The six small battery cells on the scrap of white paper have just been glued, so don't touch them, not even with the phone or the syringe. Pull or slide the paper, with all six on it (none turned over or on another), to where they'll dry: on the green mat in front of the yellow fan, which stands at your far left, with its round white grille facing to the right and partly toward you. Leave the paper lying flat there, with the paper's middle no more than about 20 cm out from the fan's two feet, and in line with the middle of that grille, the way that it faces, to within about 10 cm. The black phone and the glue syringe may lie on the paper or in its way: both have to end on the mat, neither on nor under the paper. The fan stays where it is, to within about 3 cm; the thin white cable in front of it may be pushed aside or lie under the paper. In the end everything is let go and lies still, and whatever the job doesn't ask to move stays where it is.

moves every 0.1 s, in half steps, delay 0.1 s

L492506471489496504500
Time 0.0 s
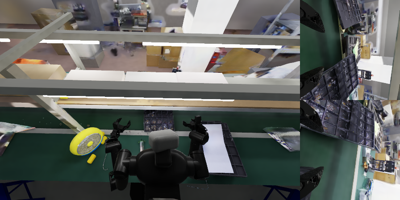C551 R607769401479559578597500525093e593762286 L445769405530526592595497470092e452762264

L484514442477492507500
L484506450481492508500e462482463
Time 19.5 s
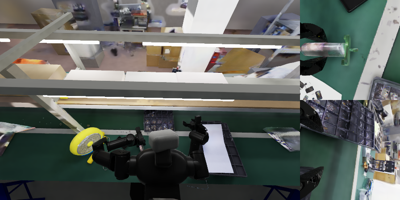C551 R607769401479559578597500525093e593762286 L485816346500600500594500535039e410731309

L484498522500462500490e495490503
L483496524500462500490
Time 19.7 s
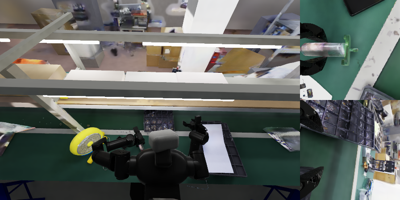C551 R607769401479559578597500525093e593762286 L483816348500600500588500548039e409730309

L482498522500462500490
L482500522500462500490
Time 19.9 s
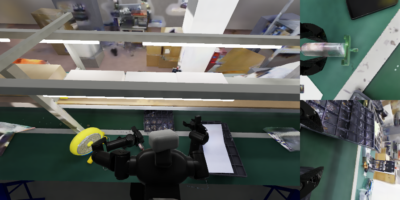C551 R607769401479559578597500525093e593762286 L481816351500600500580500560039e409730309

L486500519500462500490
L488502519500462498490
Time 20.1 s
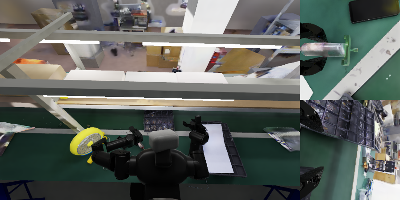C551 R607769401479559578597500525093e593762286 L479816353499600500571500571039e410731308

L493512514500474498490e504498511
L496518509500488500490e503494516
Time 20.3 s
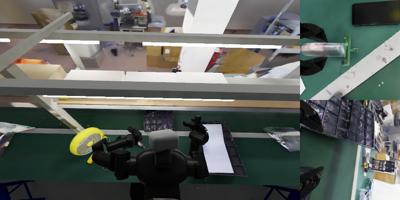C551 R607769401479559578597500525093e593762286 L478817354501600500562499578039e410731309

L495516505498496502490
L496514503498494500490
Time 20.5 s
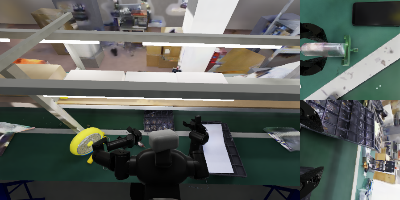C551 R607769401479559578597500525093e593762286 L478819355500600500561500579039e410731310

L499512504
L498514502500494500490
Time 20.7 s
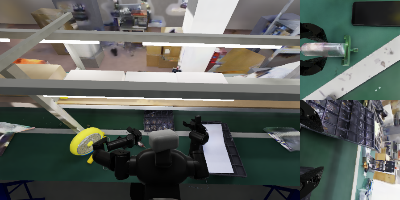C551 R607769401479559578597500525093e593762286 L477820355500600500560500580039e411732310

L498514502
L498510500e500492512
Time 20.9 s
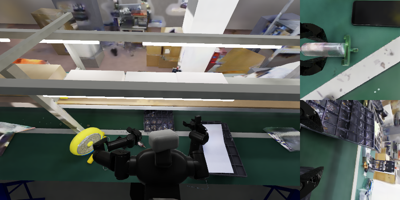C551 R607769401479559578597500525093e593762286 L477821356500600500558500581039e411732310

L498504500500498500525e499488513
L496500503500498500525
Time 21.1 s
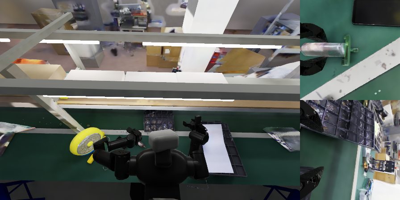C551 R607769401479559578597500525093e593762286 L478822356500600500558500582040e411731311

L498500500500500500522
L498500500500500500510
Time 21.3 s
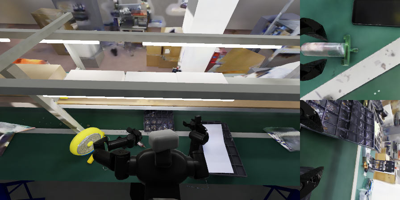C551 R607769401479559578597500525093e593762286 L478822356500600500557500582061e411731311

hold
hold
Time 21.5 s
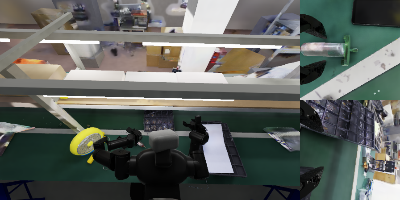C551 R607769401479559578597500525093e593762286 L477822356500600500557500582063e411731311

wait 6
L516460487497502495500
L534422475492504489500
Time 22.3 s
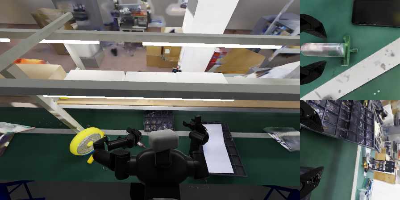C551 R607769401479559578597500525093e593762286 L478820354501600498558501582063e410730311

L546436466494506489468
L551470459496506491468
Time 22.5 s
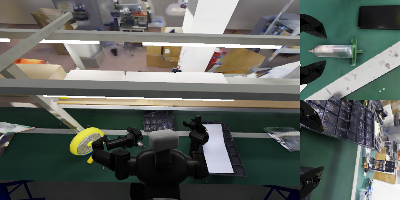C551 R607769401479559578597500525093e593762286 L483812352506600496559500580056e410729311

L543490452494506493476
L546498447492506493492e508504511
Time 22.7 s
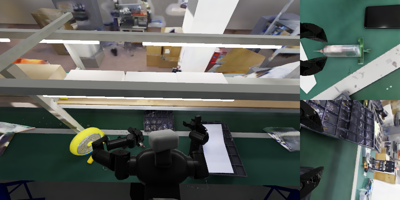C551 R607769401479559578597500525093e593762286 L487811347508599494561500579034e410729312

L547506443492506493500e513506512
L551508442494508491500
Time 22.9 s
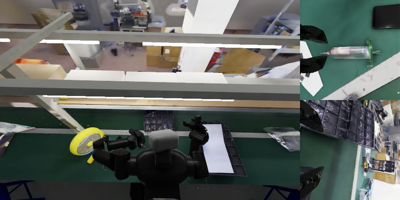C551 R607769401479559578597500525093e593762286 L492811341510599491562501578032e411730312

L535504462495506495500
L535506460495504495500
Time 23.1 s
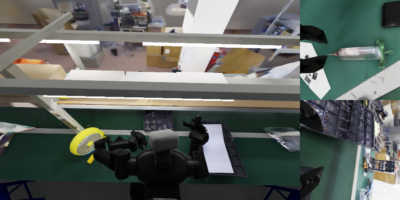C551 R607769401479559578597500525093e593762286 L495812337512599489564501577032e412731313

L543508450494506493500
L550508436492508493500e521516512
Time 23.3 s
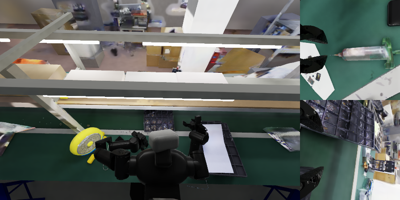C551 R607769401479559578597500525093e593762286 L499812333514598487565500576032e414733313

L535506460495504497500e516506517
L535504460495506495500
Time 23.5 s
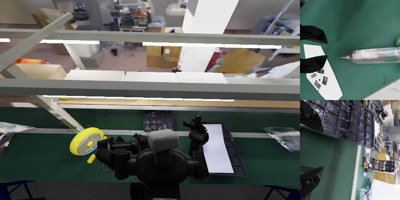C551 R607769401479559578597500525093e593762286 L504813328516598485567501574032e416734314

L543506452494506493500
L551508438492508493500
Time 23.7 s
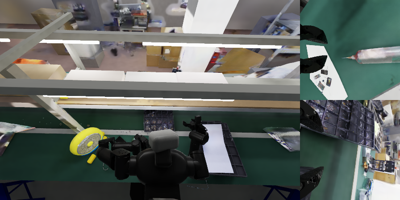C551 R607769401479559578597500525093e593762286 L508814323517597483568501573032e418737315

L534504458495506495500
L534504458495504495500
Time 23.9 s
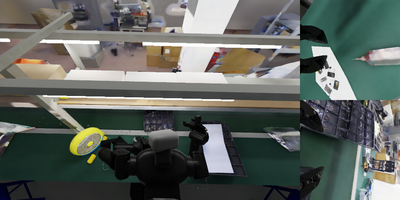C551 R607769401479559578597500525093e593762286 L511814320518596481570501572032e420738314

L543506450494504493500e524516509
L547508441492508493500e529518510
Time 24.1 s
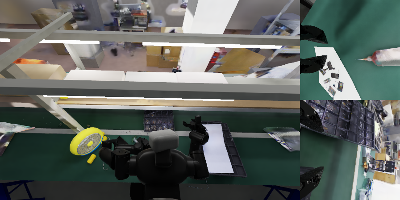C551 R607769401479559578597500525093e593762286 L516815314521595478571500570032e423740315

L531504461495506497500
L523514473497502496500
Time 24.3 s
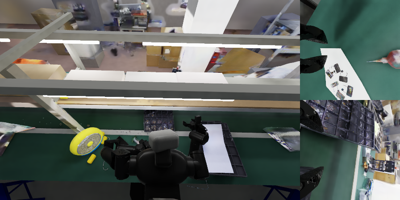C551 R607769401479559578597500525093e593762286 L519815311522595477572500569032e424741315

L519522474
L517522474498502498500
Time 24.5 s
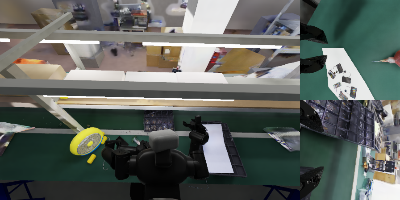C551 R607769401479559578597500525093e593762286 L520818309522595477572500569032e426743315

L518518478e515508505
L513514483498502498500e514506507
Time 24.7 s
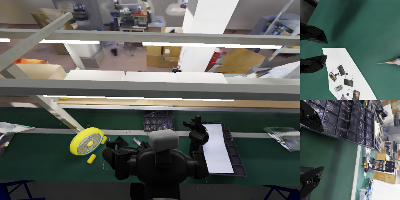C551 R607769401479559578597500525093e593762286 L522819307523594476572500569032e427744315

L509510486
L508510490
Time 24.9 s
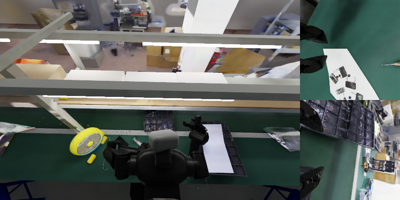C551 R607769401479559578597500525093e593762286 L523820306523594475573500569032e428744315

L510510488
L506506491
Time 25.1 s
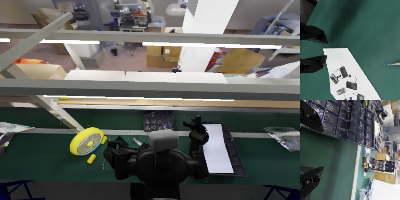C551 R607769401479559578597500525093e593762286 L524821305523594476573500568032e429745315

L503508495
L502512498
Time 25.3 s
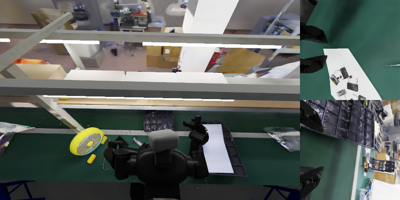C551 R607769401479559578597500525093e593762286 L524822305523594476573500569032e429745315

L501510496
L503504493
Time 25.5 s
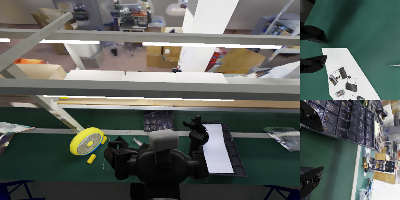C551 R607769401479559578597500525093e593762286 L524823305523594476573500569032e429745315

L503500495
L501500496
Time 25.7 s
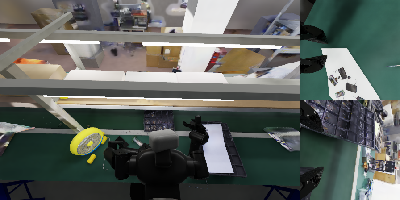C551 R607769401479559578597500525093e593762286 L524823305523594476573500569032e429745315

L501500496
L501500496
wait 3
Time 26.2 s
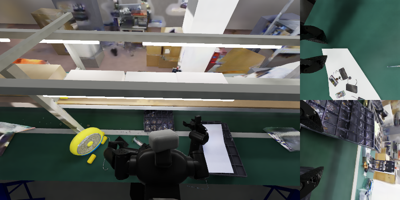C551 R607769401479559578597500525093e593762286 L524823304523594475573500568032e429746315

hold
L502500502
L505502503
L503502504500502500468
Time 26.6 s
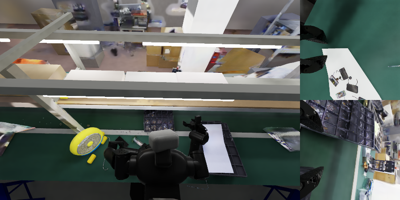C551 R607769401479559578597500525093e593762286 L525823304523594475573500568027e430746315

L501500504500502500468
L498500502500500500478
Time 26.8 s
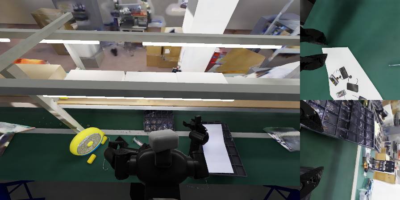C551 R607769401479559578597500525093e593762286 L525823304523594475574500568008e430746315

L499502504500500500492
L499500504500500500492
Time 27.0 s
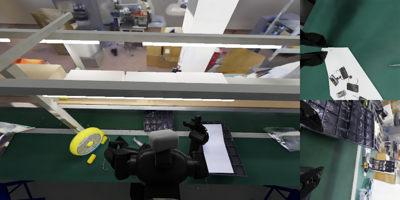C551 R607769401479559578597500525093e593762286 L525823304523594475574500568008e430746315

L499500504500498500492
L499500504
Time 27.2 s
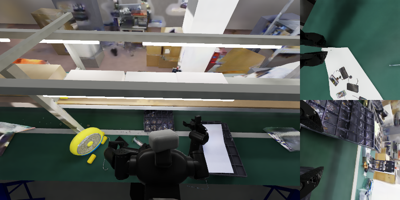C551 R607769401479559578597500525093e593762286 L525823304523594475574500568008e430746315

hold
hold
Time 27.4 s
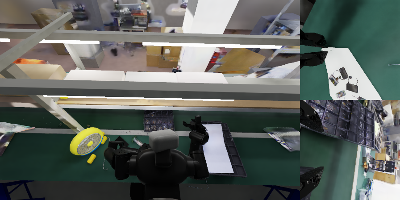C551 R607769401479559578597500525093e593762286 L525823305523594475573500568008e430746315

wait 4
L496496499500506500492
L490492500500510500492
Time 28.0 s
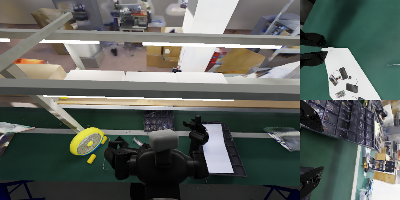C551 R607769401479559578597500525093e593762286 L525823305523594475574500567008e429745315

L482492500500516500492
L476494501500522500492
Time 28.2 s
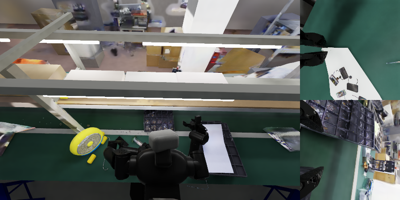C551 R607769401479559578597500525093e593762286 L523822305522594473577500563008e428744316

L465496501500530502492
L458500505502534502492
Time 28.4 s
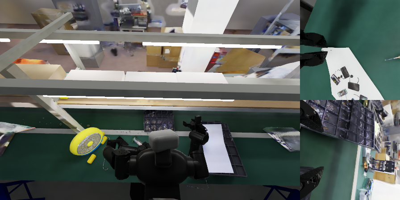C551 R607769401479559578597500525093e593762286 L519821305518594471586500552008e426740318

L454502505502534500492
L452502506500534502492
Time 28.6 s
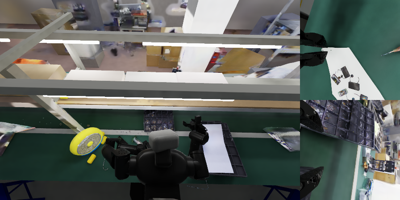C551 R607769401479559578597500525093e593762286 L516821305516594469590499543008e424738320

L453502508500534502492
L455502507500536502492
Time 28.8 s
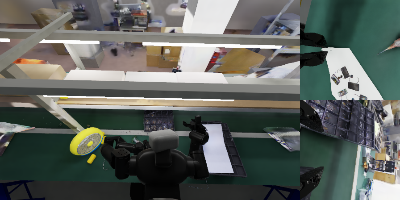C551 R607769401479559578597500525093e593762286 L512821305512594467595499531008e422735321

L450502506500534502492
L450502506500534502492
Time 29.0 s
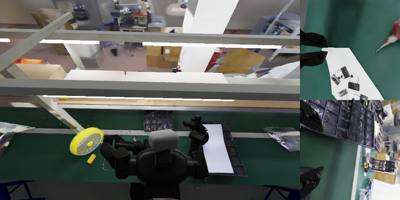C551 R607769401479559578597500525093e593762286 L507821305507594466598499519008e421732323

L446502507500534502492
L446502507500534502492
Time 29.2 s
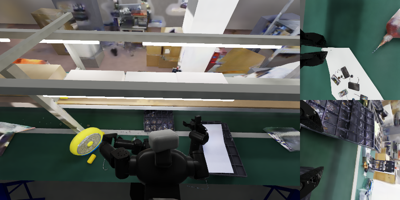C551 R607769401479559578597500525093e593762286 L502821305503594465600499506008e420730324

L442502508502534502492
L442502508502534502492e492466518
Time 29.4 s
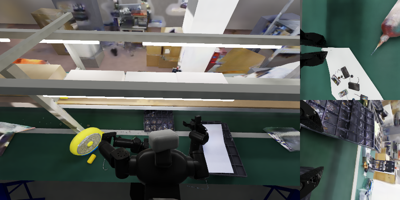C551 R607769401479559578597500525093e593762286 L496821306498594466600499494008e419727326

L438502507500532502492e492466518
L437502509500534502492
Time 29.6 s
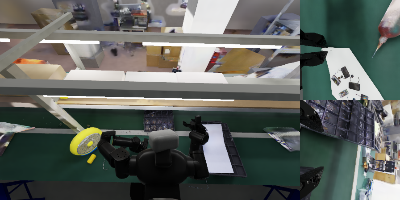C551 R607769401479559578597500525093e593762286 L491821306494594466598499481008e418724327

L433502510500532502492
L431502510500530500492
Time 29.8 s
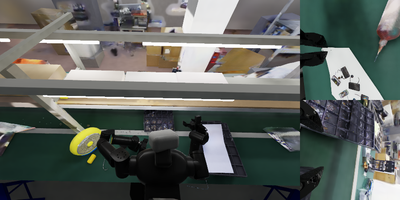C551 R607769401479559578597500525093e593762286 L484822307490594467595499469008e417721328

L427502511500528502492
L425500512500528502492
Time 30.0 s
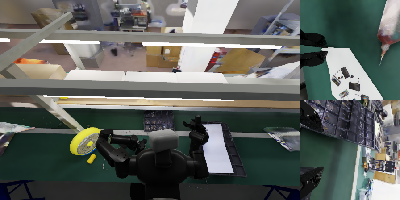C551 R607769401479559578597500525093e593762286 L477822308486594468591499460008e415719327

L455500507500516500492
L453500508502514502492
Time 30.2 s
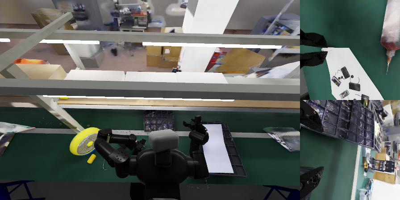C551 R607769401479559578597500525093e593762286 L471822308485594469589499454008e413717327

L436500507502522502492
L450500504500514500492
